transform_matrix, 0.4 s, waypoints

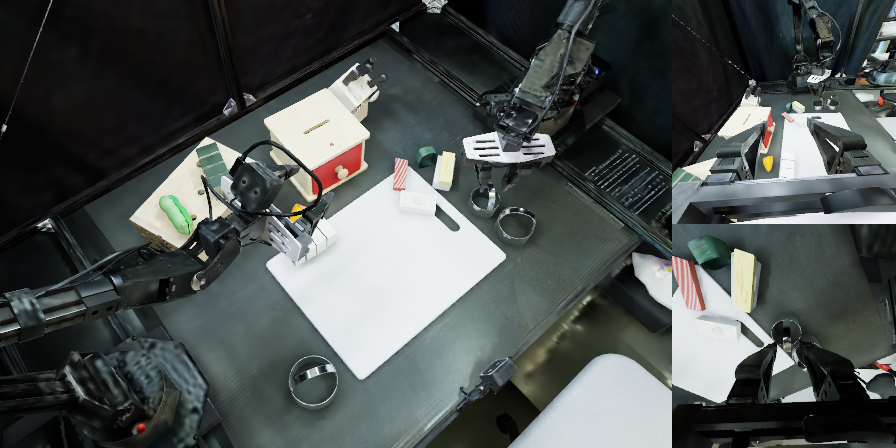R -79 -232 76, -1 0 -100, -60 -80 0, 33. L 44 91 233, 14 -98 -17, -99 -13 -9, 60. Camera -305 331 833, 39 -33 -86, -63 -77 0
right matrix: 0.803 -0.595 -0.007 -0.079 -0.595 -0.803 0.002 -0.232 -0.006 0.002 -1.000 0.076; gripper: 0.033
left matrix: -0.065 -0.988 0.139 0.044 -0.179 -0.126 -0.976 0.091 0.982 -0.088 -0.169 0.233; gripper: 0.060

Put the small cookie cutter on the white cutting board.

right matrix: 0.803 -0.597 -0.006 -0.078 -0.597 -0.803 0.001 -0.233 -0.005 0.003 -1.000 0.076; gripper: 0.000
